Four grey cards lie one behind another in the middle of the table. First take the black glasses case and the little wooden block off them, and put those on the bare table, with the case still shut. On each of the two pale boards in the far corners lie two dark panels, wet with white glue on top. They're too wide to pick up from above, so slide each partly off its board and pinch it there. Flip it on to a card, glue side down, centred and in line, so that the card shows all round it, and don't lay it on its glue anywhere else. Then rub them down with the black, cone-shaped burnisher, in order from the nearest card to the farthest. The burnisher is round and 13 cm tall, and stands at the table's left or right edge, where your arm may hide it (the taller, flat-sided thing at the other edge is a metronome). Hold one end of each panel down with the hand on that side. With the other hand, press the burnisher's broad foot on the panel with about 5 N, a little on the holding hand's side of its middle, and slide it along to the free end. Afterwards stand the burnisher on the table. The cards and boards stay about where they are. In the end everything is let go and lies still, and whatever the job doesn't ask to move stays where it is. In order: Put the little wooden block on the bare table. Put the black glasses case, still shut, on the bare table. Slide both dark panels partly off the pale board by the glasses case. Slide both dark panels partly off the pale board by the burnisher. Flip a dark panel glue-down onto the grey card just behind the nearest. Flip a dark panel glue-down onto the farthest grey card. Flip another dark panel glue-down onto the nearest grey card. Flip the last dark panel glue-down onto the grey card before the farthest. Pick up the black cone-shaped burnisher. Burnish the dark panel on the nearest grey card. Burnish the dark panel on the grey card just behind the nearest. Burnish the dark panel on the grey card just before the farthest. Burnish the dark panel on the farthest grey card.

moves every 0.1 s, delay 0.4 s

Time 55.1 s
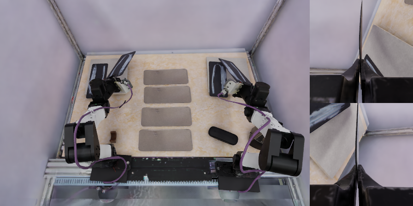C561 R604703389487535593545419537001 L444697403543519588545580461002

R444486469460492553500 L528505514455509451499
R445490471458492551500 L528507514453508453499
R445499472455491548500 L528514514451508456499
R445501473453490547500 L527518515448508458499
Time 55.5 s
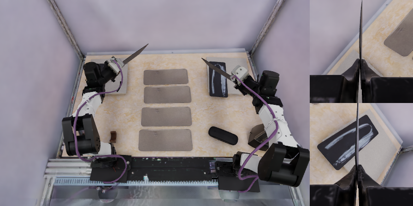C561 R589695383461543581569456557001 L451689409559517579568542440002

R443505474452489544500 L527525515446509461499
R443506475451489542500 L528530514444510464499
R444510475450489538500 L529537512441510467499
R445512476449488536500 L531541509439511470499
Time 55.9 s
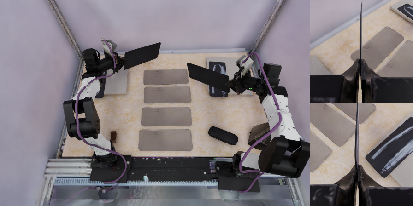C561 R576692377438547563575511566001 L458687417572517568570486430002

R446518477448488531500 L533545507438512474499
R447521478447487529500 L532547507438513477499
R452525481452488523500 L528547510446512482499
R457527485457488520500 L525547511454511486499
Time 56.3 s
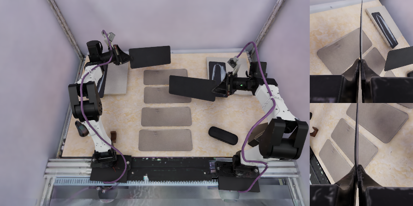C561 R560699371418544536557563553001 L464694426582520553551434445002

R471524490471492515500 L518544504468509491499
R482521495482495512500 L512541499479507494499
R493511498490498510500 L506533491485505496499
R497507497493498509500 L503525490490503496499
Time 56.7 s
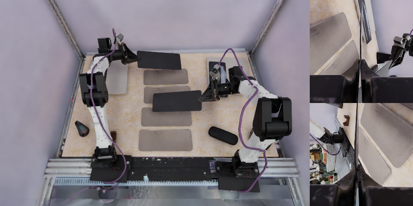C561 R544711365407537506538591518001 L472706434591523534531407480002

R498503494493498508500 L503516491493503497499
R498500494494498508500 L503512491495503497499
R498496494495498508500 L503511491495503497499
R498495494496498508500 L503511491495503497499
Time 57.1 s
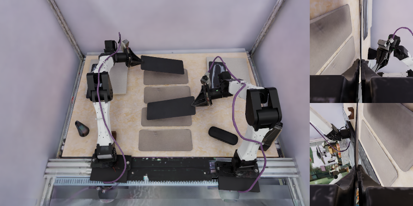C561 R539719364406533496533594504001 L475716437593525526527404496002

R498495494496498508500 L503511491495503497499
R498495494496498508500 L503511491495503497499
R498496495496499507500 L502511492496503498499
R499496496496499506500 L502510494497502498499
R499496497497499504500 L502508496497501499499
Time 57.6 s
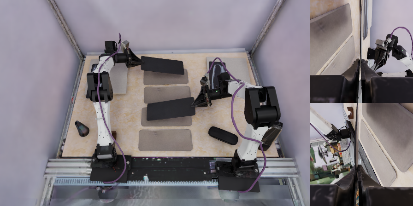C561 R539721364406533495532595502001 L475717437593525526526404498002

R500497498 L501506497
R500498500
R501498502
R500499503
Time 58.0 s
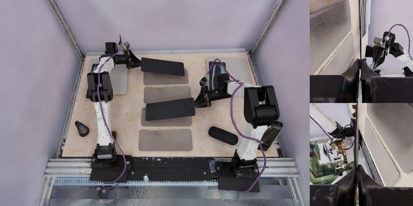C561 R539720363404527493527596500001 L476719435594524523524403500002

R501499503
R500499503
R500499503
R500499503
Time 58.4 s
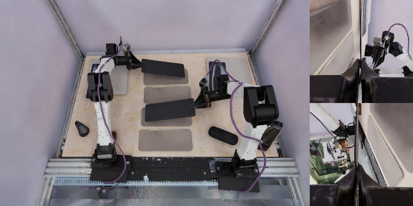C561 R538720362404525492526597497001 L476720435595524523524403501002

R501499503
R501500502
hold
hold
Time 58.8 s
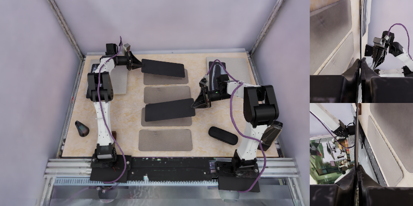C561 R538720362404525492525597498001 L476720435595524523524403501002

hold
R501505500501501499500 L500501501501500500499
R501508501502500499500 L500504502502500500499
R501514500 L500510502
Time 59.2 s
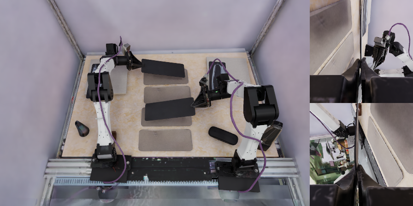C561 R538719363404525492525597499001 L476720435595524523524403501002

R501520499 L499516502
R501525498 L499523501
R502527497 L499527499
R502524495499500499500 L499524499
R502521495 L499518499500501500499
R501515496 L499510500
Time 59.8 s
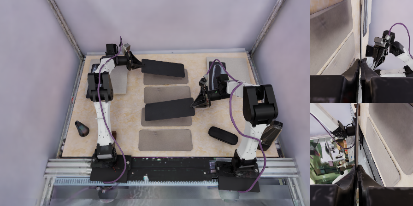C561 R538722364404525492525597500001 L476721435595523523524403500002

R501510496 L499505501
R501508496
R501507495 L499497501
R501507495 L499496502
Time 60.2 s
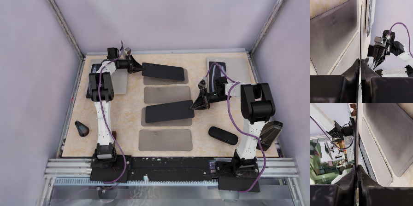C561 R538727363404525492525597499001 L476729434595524522524403502002

R501507495 L499496502
R501506496 L499497501
R501504498 L499498500
R501503500
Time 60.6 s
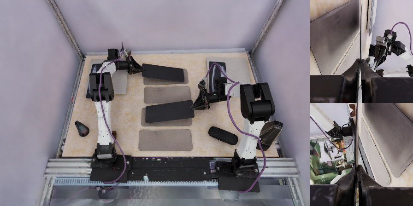C561 R538728363404525492525597500001 L476730434595524522524403502002

R501502500
R501502500
hold
hold
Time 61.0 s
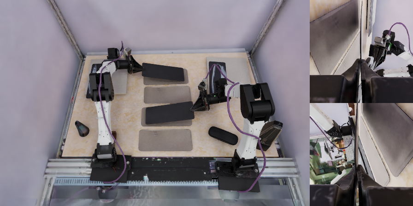C561 R538729362404525492526597499001 L476729435595523522524403500002

R500501500
R500501501
R500500501
R501500502
R501499502500501500500
R501498502
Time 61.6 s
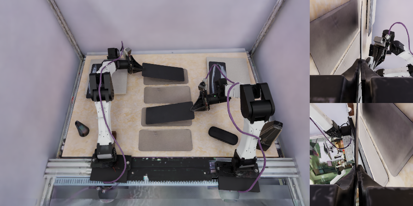C561 R539729362404526492526597499001 L476729435595523522524403500002

R500498502
R500498501
R500498501
R500498500
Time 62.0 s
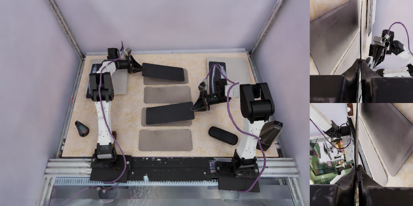C561 R539730362404526492526596499001 L476729435595523522524403500002

R500498500
R500498500
R500498500
R500498500
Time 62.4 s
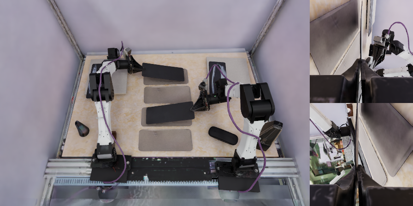C561 R539730363404526492526596499001 L476729435595523522524403500002

R500498500
R500498500
R500497501
R500498501
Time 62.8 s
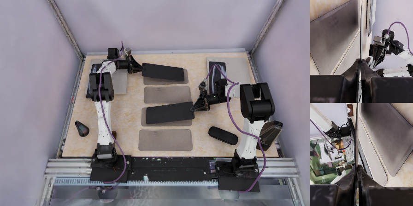C561 R539730363404526492526596498001 L476729435595523522524403500002

R500498501
R500498500501500500514 L500500501500499500514
R500498501501500500506 L500500501500499500506
R500498501501500500506 L500499501501499500506
L500496503
R499500503 L500496504
R498502504501501499500 L501497504502499501500
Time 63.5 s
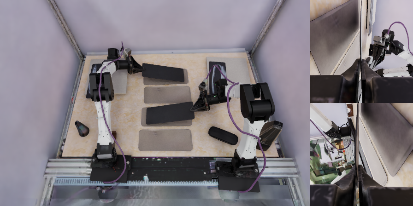C561 R539730363404526492526596498006 L476730434595524521524403502006

R495506503500501498500 L503502501501499503500
R493510501500501496500 L505508499499499505500
R494514499498501491500 L505513498498499510500
R495517497498500487500 L505518497497499514500
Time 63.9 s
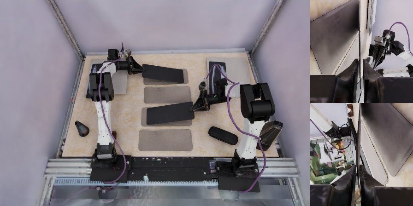C561 R539729363404526493526596499006 L476730434595523522523403501007

R496517497499499482505 L503519498498499519505
R497518497499499479505 L500519500499499523505
R499516498499499477506 L498520500499499525506
R500513500499499477500 L496522499498499526500
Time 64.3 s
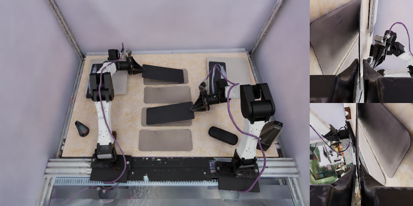C561 R539732364405531495531595497006 L477732433594527522527404503007

R499509502500499479505 L497522499498499524505
R497506503500499480500 L498521499498500523500
R495504502501499485500 L500519499498500518500
R494502503501499489500 L502516500499500514500
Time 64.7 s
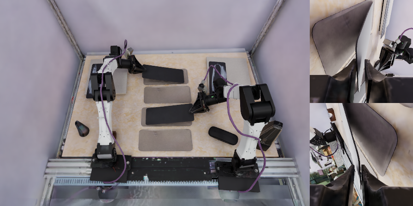C561 R538736362411546494546589497012 L478732434589541523541409501013

R494502502501499493500 L502516499498500509500
R493501503500500496500 L502515499499500507500
R493500503 L502512500499500505500
R493500502 L501512500499500505500
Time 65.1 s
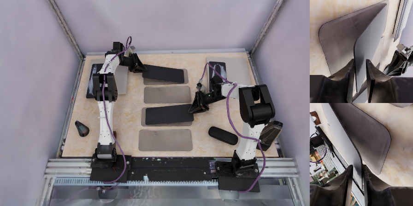C561 R538738363420560494560580498016 L478733435580555523557418500017

R494500503 L501511500499500504500
R494499503 L500511500499500504500
R495500503502498499500 L500511500499500504500
R495500503502498499500 L500511500499500504500
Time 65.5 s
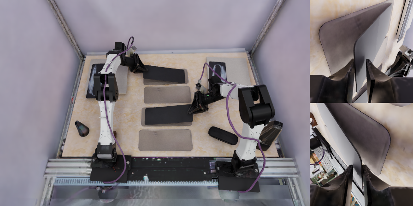C561 R537738362422562493562578496016 L479734435579557522558419501017

R496499504502498499500 L500510500500500504500
R498500504 L500506500
R499501502 L500502500
R500502499
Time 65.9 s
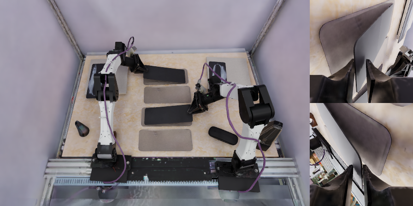C561 R537738362422562493562578496016 L479735435578558522559419501017

R501503498
R501503498
R501503498
R501502498
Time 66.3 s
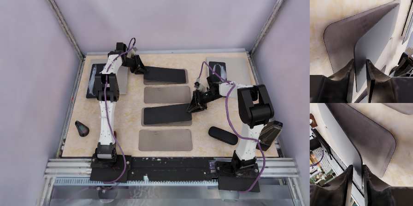C561 R536737364422563494563578499016 L479737435577560522562421501017

R500502499
R500502499
R500502500
R500502500
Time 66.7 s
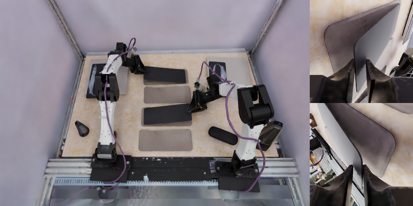C561 R536737363423563494563578498016 L479737435577560522562421501017

R499502500 L501499501
R498501500500501500500 L502498503500499499500
R497500500 L504498502
R495500498 L506498501
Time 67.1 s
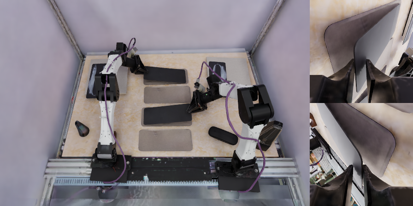C561 R536738363423563493563577498016 L479737435577560522562421501017

R496500498 L506499501
R497500497 L506498500
R499500497 L505495501
R500500497 L503493502
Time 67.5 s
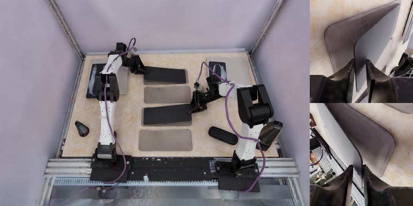C561 R535738363423563493563577499016 L479738435577560522562421501017

R500500496 L502492503
R500500496 L502490504
R500499497499502500512 L502490503501498499513
R499497499500501500512 L502491502501499500513
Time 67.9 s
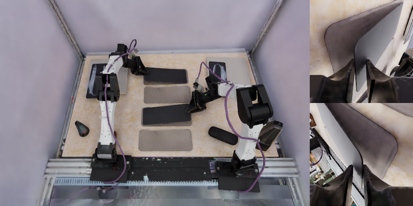C561 R535738363423563493563578500016 L480740434577561521562421502017

R499496501502501501509 L502491502501499500509
R499495502 L500491502
R500496501 L499491502
R500498501 L499493502
